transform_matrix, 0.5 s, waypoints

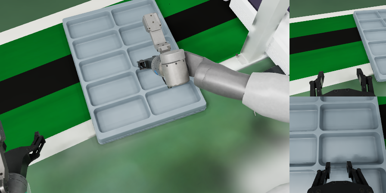R 620 -204 55, 64 -7 -76, -12 -99 -1, 36. L 474 205 195, 82 -17 -55, -18 -98 4, 72. Camera 129 63 873, 41 -21 -88, -46 -89 0
right matrix: 0.756 -0.117 0.644 0.620 -0.097 -0.993 -0.067 -0.204 0.647 -0.012 -0.762 0.055; gripper: 0.036
left matrix: 0.546 -0.178 0.819 0.474 -0.065 -0.983 -0.171 0.205 0.835 0.041 -0.548 0.195; gripper: 0.072

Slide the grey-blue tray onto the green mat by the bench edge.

right matrix: 0.790 -0.131 0.599 0.659 -0.106 -0.991 -0.077 -0.177 0.604 -0.003 -0.797 0.057
